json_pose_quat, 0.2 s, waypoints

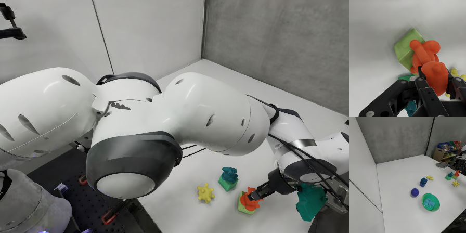R 548 -392 103, -22 30 -93, -93 22 29, 28. Camera 169 -393 737, 50 54 -68, 72 -70 -2
{"arm": {"position": [0.548, -0.392, 0.103], "rotation": [0.003, -0.594, 0.782, 0.189], "gripper": 0.028}}

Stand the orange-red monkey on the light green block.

{"arm": {"position": [0.551, -0.388, 0.104], "rotation": [0.013, -0.593, 0.782, 0.193], "gripper": 0.000}}
